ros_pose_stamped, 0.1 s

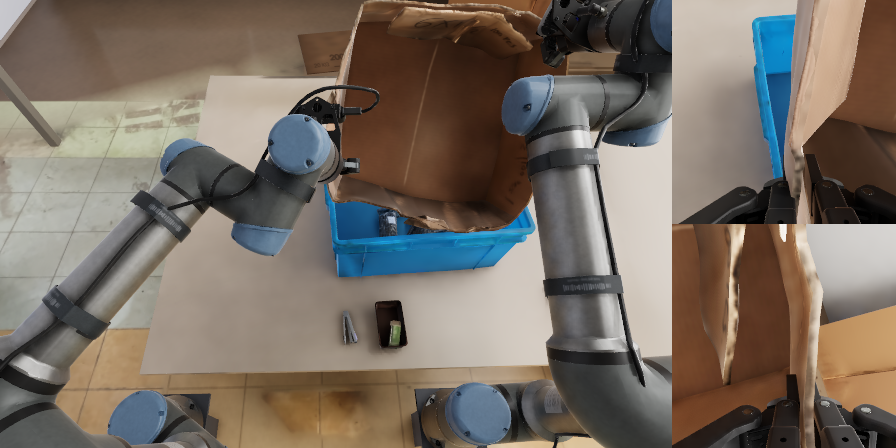R 604 -458 677, 84 4 -55, 52 -35 78, 6. L 430 -47 478, 56 -15 -82, -10 -99 12, 9. Camera -86 -33 1081, 54 -3 -84, -2 -100 2
right_pose: {position: {x: 0.6044, y: -0.4580, z: 0.6765}, orientation: {x: 0.716, y: 0.509, z: 0.402, w: 0.257}}
right_gripper: {position: 0.0060}
left_pose: {position: {x: 0.4297, y: -0.0474, z: 0.4779}, orientation: {x: 0.952, y: -0.030, z: 0.294, w: 0.072}}
left_gripper: {position: 0.0095}

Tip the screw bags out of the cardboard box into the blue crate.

right_pose: {position: {x: 0.5876, y: -0.3962, z: 0.6641}, orientation: {x: 0.737, y: 0.525, z: 0.358, w: 0.232}}
right_gripper: {position: 0.0000}
left_pose: {position: {x: 0.3882, y: 0.0141, z: 0.4807}, orientation: {x: 0.968, y: -0.020, z: 0.237, w: 0.076}}
left_gripper: {position: 0.0002}
